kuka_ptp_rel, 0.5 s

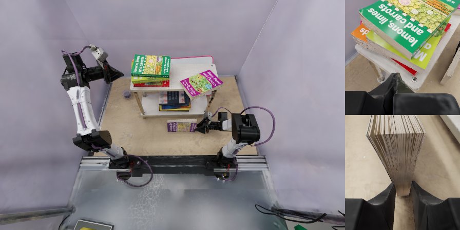R joints -4 95 23 11 -80 -53, 231 -160 47, 15 97 -17, 97 -18 -15, 21. L joints 17 89 115 -59 68 31, 357 260 436, 58 -78 -23, -80 -60 1, 0. Camera -176 -3 952, 49 1 -87, 0 -100 -1

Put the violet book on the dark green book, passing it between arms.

R: PTP_REL {A1 3.80, A2 -0.81, A3 1.75, A4 -1.39, A5 1.86, A6 0.32}
R: GRIP(37.0)
